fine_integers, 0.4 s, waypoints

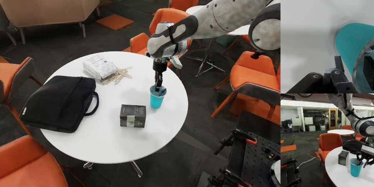R 631 -184 100, -13 19 -97, -50 83 23, 30. Camera 396 462 739, 32 -62 -71, -85 -52 7
63109,-18428,9962,8150,-29402,-3432,3015

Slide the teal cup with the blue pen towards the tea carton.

63086,-18435,9819,8184,-29453,-3403,3030
